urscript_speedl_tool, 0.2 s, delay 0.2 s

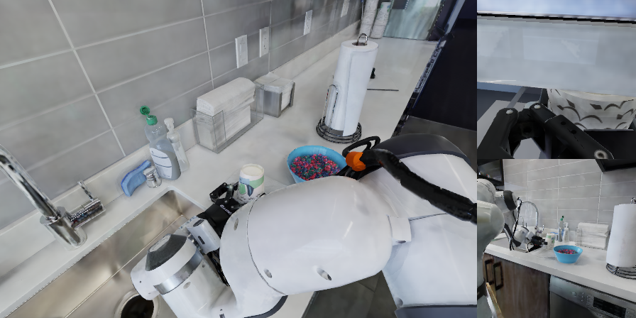R 16 474 432, 73 -6 68, -68 3 73, 78. Camera 700, -4 64 76, 100 5 0

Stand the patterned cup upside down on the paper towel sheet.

speedl(in_tool([-0.002, 0.000, 0.001, 0.00, 0.00, 0.00]), a=5)
rq_move(28)
